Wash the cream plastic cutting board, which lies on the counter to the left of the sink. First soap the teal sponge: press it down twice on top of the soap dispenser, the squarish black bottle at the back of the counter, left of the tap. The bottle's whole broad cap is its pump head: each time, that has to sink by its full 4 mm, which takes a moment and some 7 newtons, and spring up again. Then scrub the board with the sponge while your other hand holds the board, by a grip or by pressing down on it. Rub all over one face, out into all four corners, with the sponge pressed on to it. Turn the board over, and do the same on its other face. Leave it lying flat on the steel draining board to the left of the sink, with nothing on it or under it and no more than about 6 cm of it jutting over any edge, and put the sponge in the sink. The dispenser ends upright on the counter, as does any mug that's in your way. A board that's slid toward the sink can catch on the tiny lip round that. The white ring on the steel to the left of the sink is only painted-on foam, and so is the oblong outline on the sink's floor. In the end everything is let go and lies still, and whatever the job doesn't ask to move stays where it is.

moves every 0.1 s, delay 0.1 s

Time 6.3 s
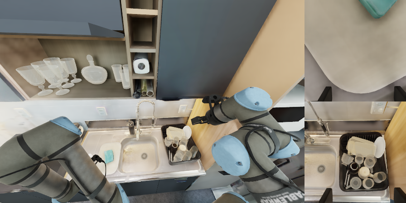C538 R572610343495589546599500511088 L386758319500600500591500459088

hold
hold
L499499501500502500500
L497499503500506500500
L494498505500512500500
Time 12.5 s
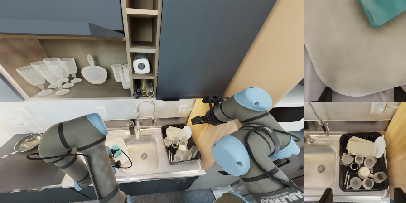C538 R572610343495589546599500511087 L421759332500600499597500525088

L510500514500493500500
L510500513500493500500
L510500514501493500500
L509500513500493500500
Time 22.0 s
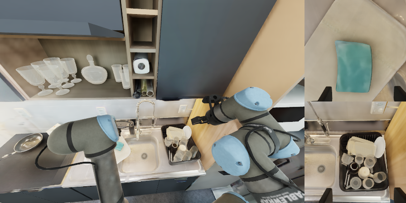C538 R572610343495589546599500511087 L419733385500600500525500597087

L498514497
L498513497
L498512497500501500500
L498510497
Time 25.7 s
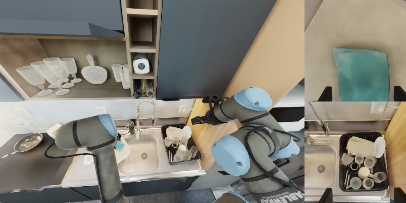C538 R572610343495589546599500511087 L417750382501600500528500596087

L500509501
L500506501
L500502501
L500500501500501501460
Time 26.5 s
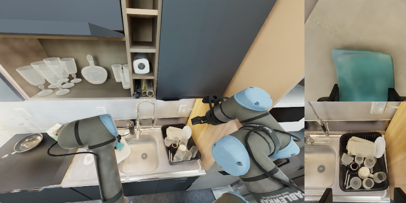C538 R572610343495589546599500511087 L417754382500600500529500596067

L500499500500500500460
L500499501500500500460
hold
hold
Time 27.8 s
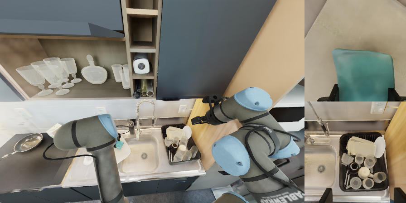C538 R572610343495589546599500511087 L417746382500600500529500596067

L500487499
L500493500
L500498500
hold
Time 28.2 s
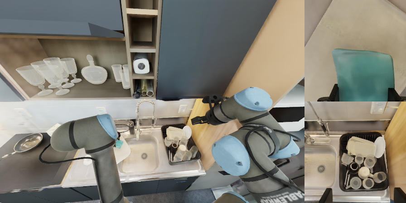C538 R572610343495589546599500511087 L417742382500600500529500596067

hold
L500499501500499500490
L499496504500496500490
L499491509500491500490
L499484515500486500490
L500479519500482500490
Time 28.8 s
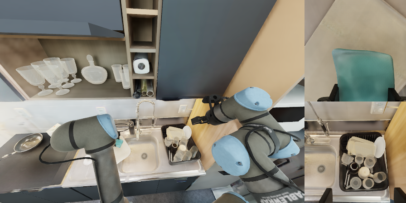C538 R572610343495589546599500511087 L417740384500600500522500598067

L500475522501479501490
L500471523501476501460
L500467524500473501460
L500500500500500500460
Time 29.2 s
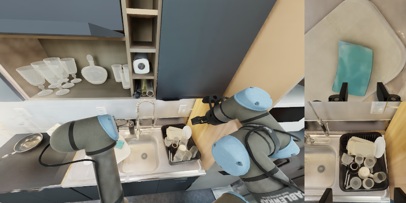C538 R572610343495589546599500511087 L417731392499600500495500600037

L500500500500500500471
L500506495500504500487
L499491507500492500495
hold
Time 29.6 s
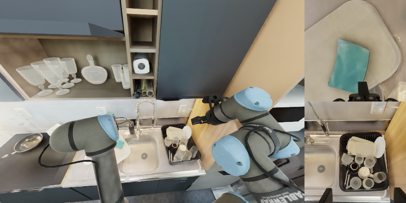C538 R572610343495589546599500511087 L417729393499600500490500600000

hold
hold
L500500500500500500540
L500500500500500500540
L500500500500500500540
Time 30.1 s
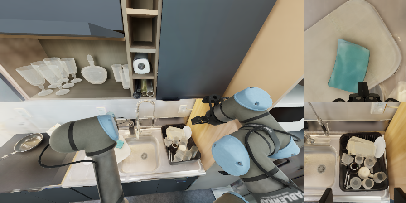C538 R572610343495589546599500511087 L417729393499600500490500600007

L500500500500500500540
L500500500500500500540
L500500500500500500540
L500500500500500500535
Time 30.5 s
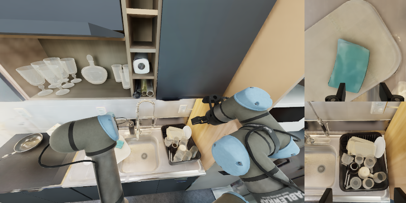C538 R572610343495589546599500511087 L417729393499600500490500600059

L500500500500500500522
L500500500500500500509
hold
hold
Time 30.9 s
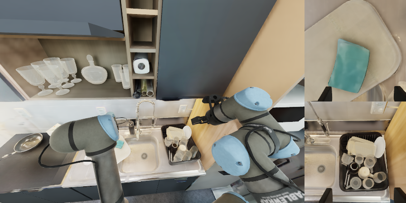C538 R572610343495589546599500511087 L417729393499600500490500600088

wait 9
L499505498500502500500
L499519494500509500500
L498536489500516500500
L498547484499521499500
L498545483499520499500
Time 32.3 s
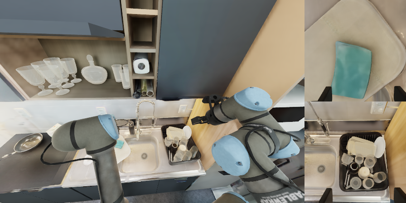C538 R572610343495589546599500511087 L416737391499600501503499600088

L499532487499514499500
L500517493499506500500
L500506498
L500502499
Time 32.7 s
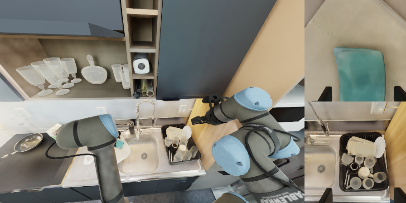C538 R572610343495589546599500511087 L416747387500600500519500598088

hold
L500502499
hold
hold
hold
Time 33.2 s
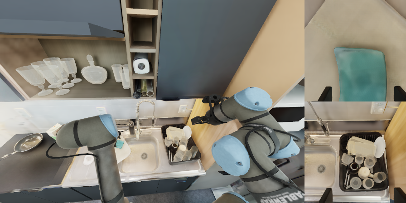C538 R572610343495589546599500511087 L416747387500600499519501598088

hold
L500506499
L500511499
L499513499
L499512499
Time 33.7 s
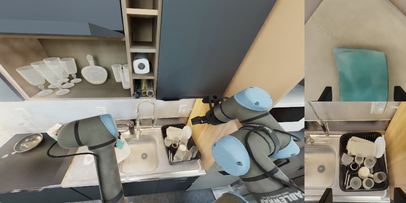C538 R572610343495589546599500511087 L416749387500600499519501598088

L499511500
L499511500
L499506500
L499502500
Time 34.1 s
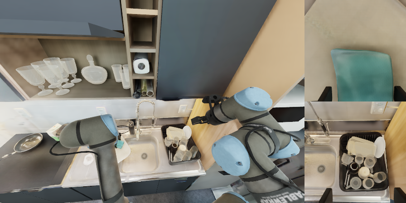C538 R572610343495589546599500511087 L416753386500600499519501598088

L499500500501499500460
L499500500501499500460
L500500500500499500460
L500500500500500500460
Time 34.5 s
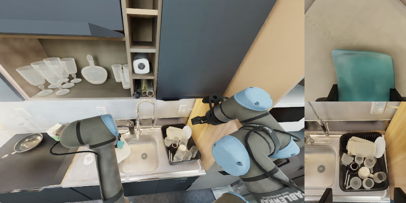C538 R572610343495589546599500511087 L416754386500600500518500598069

L500500500500500500460
L500500500500500500460
L500500500500500500460
hold
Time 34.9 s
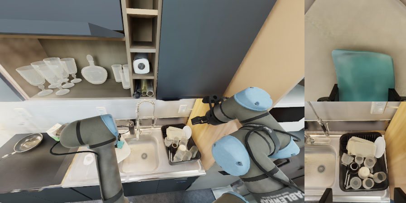C538 R572610343495589546599500511087 L416754386500600500518500598067

hold
hold
hold
L500494500
L500488500
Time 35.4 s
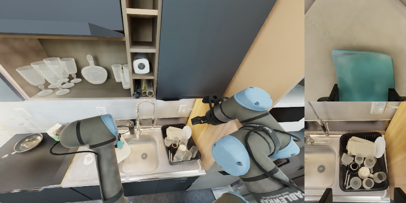C538 R572610343495589546599500511087 L416754386500600500518500598067

L500482500
L500482500
L500482500
L500483500
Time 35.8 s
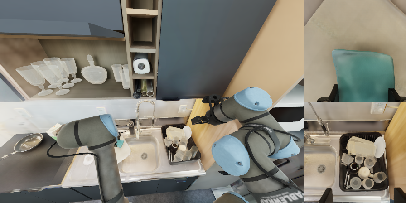C538 R572610343495589546599500511087 L416748386500600500518500598067

L500482501
L500485501
L500491501
L500497501
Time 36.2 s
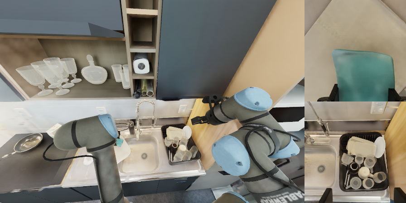C538 R572610343495589546599500511087 L416743386500600500518500598067

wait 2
L500498502500499500490
L500494505500496500490
L500488509500491500490
L500482514500486500490
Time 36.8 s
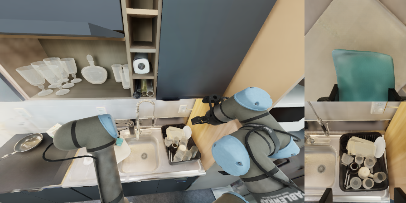C538 R572610343495589546599500511087 L416742387500600500515500599067

L500476518500482500490
L500471521500478500490
L501466523501475500490
L502463524501473500490
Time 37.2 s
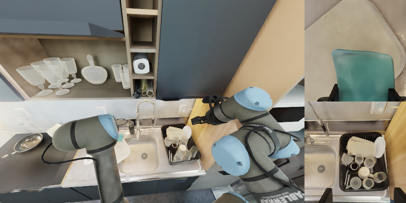C538 R572610343495589546599500511087 L416733393500600499491501600067

L503460524501472501490
L503458523500472501490
L504457521500472500490
L504457519500473500490
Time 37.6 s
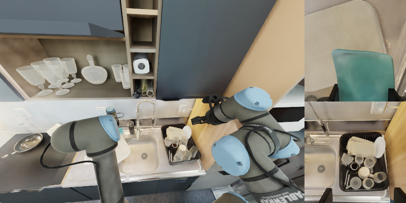C538 R572610343495589546599500511087 L417719402499600500457500590067

L505458517501474500490
L505460515500476500490
L505465512500479500490
L505470509500482500490
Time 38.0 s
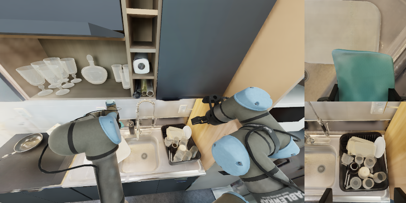C538 R572610343495589546599500511087 L419704408499600500431500572067

L504478506501487500490
L502485504501492500490
L501493502500497500490
L500497501
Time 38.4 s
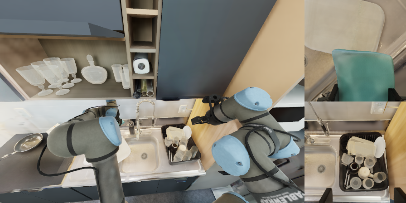C538 R572610343495589546599500511087 L420697410499600500421499561067

hold
hold
hold
L506501503500498500490
L520504508500493499490
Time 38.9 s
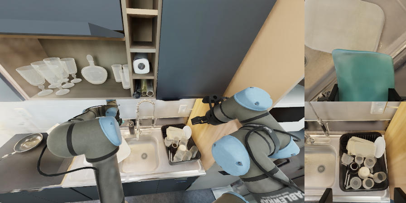C538 R572610343495589546599500511087 L420697410499600500420499560067

L539507514500488499490
L553509517500484499490
L558510517500483500490
L553510514500484500490
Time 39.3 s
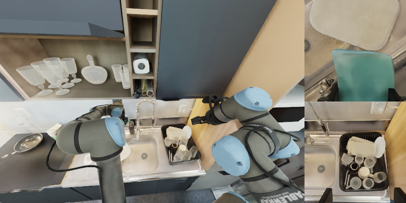C538 R572610343495589546599500511087 L434699415500600500412500548067

L537507509500489500490
L517504504500495500490
L504501501
hold
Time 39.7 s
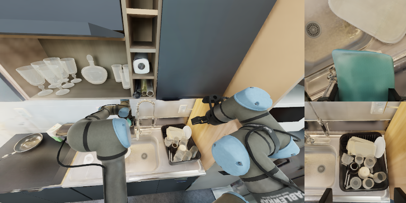C538 R572610343495589546599500511087 L446701418500600500407500536067

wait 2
R499502502
R494507506501497499500
R488514513502494498500
R481522518504490497500
R475529522505488497500
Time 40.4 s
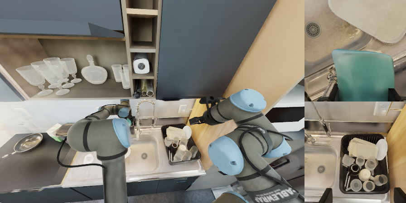C538 R569613346494588547599499515087 L446701418500600500407500536067

R470536524506486496500
R466541524506484495500
R464545522507482495500
R462548517508481495500
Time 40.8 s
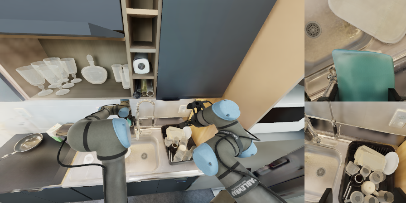C538 R558626355489585552594492532087 L446701418500600500407500536067

R462550513509481494500
R462551507510480494500
R465550502510480494500
R469547496510480494500
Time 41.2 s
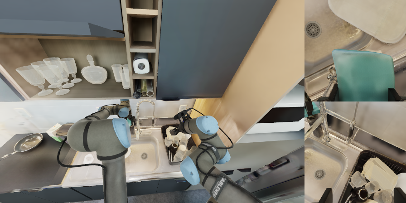C538 R544644359481579558583481553087 L446701418500600500407500536067

R473544492509482494500
R477540488509483494500
R481536486508484495500
R486530485508486496500
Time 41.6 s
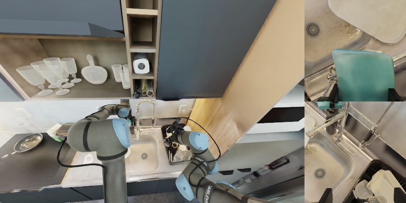C538 R535659356473574562567468567087 L446701418500600500407500536067

R490525486507488497500
R493519487506490497500
R495514490504492497500
R497508493503496498500
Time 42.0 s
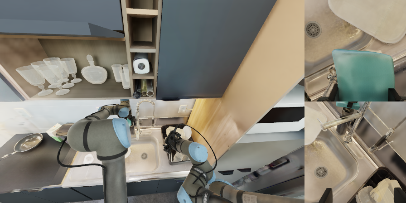C538 R531668351466570563555460573087 L446701418500600500407500536067

R499504497
hold
hold
hold
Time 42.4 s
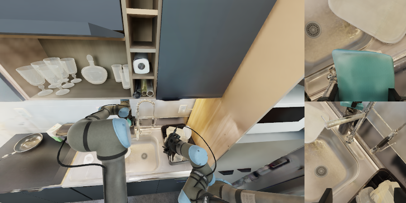C538 R531669350466569564553458574087 L446701418500600500407500536067

hold
R499500501
R495500503501498500500
R488501507502496499500
R480503512503494498500
R474505515505493498500
R469508518506491497500
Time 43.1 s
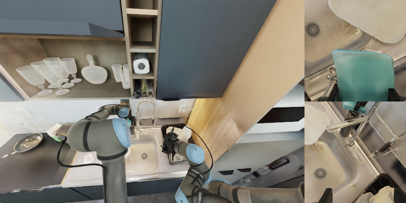C538 R526670353463567564548455575087 L446701418500600500407500536067

R465511519507489497500
R461516520507488496500
R459521519508488496500
R458527518510488496500
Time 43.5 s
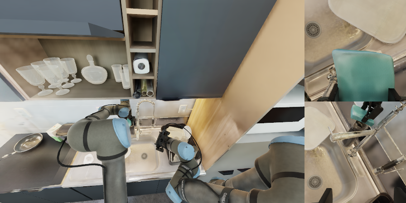C538 R513675360457563564536447576087 L446701418500600500407500536067

R459532516511487495500
R462537513511486495500
R465541509511486495500
R468546505511487495500
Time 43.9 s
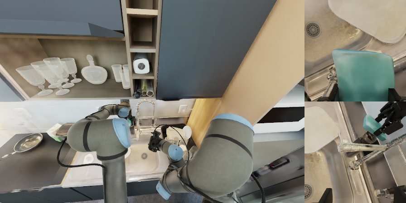C538 R499686365450557565520435573087 L446701418500600500407500536067

R472548501511487495500
R478549497511488495500
R484549493511488496500
R489549489511489496500
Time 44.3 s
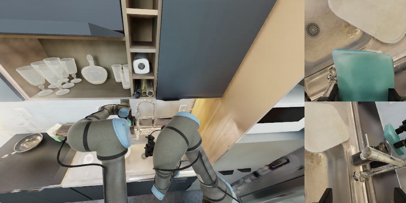C538 R490703365443551564505424565087 L446701418500600500407500536067

R494546487511490496500
R498541485510491496500
R502536484509492497500
R504531485507493497500
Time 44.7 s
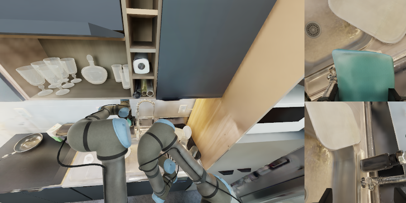C538 R488719361437545563494416554087 L446701418500600500407500536067

R504525487506495498500
R503518490505496498500
R502511494503498499500
R501505497
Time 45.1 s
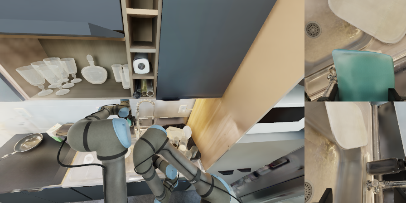C538 R489728356434542562489413547087 L446701418500600500407500536067

hold
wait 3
L500504500
L500506500
L500508500
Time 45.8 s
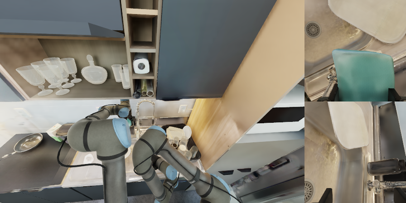C538 R489728356434542562488413547087 L446701418500600500407500536067

L500508499
L500508499
L500507500
L500505500
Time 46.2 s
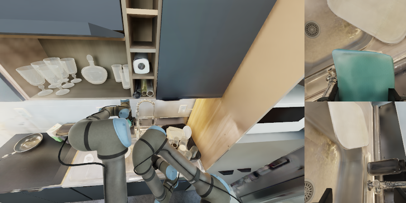C538 R489729356434542562488413547087 L446704418500600500407500536067

L500504500
L500503500
L500504499
L500504499
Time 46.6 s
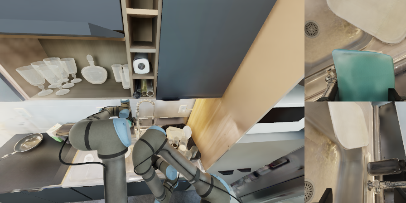C538 R489729356434542562488413547087 L446705418500600500407500536067

L500504499
L500504500
L500504500
L500504500
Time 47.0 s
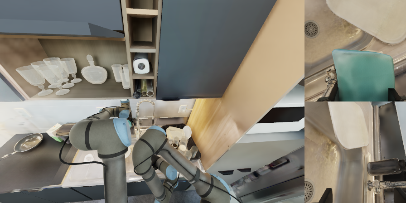C538 R489729356434542562488413547087 L446706418500600500407500536067

L500503500
L500503499
L500504499
L500504499
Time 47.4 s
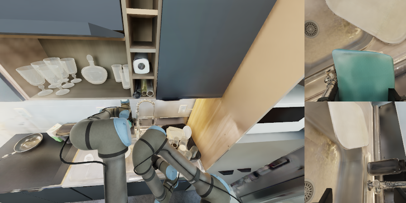C538 R489729356434542562488413547087 L446707418500600500407500536067

L500504500
L500504499
L500504499
L500502499
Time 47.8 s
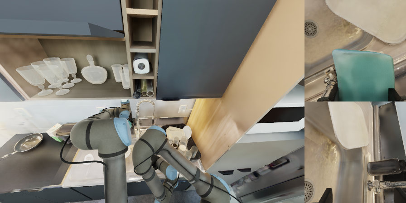C538 R489729356434542562488413547087 L446708418500600500407500536067

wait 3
L500502499
L500503499
L500503500
L500502500
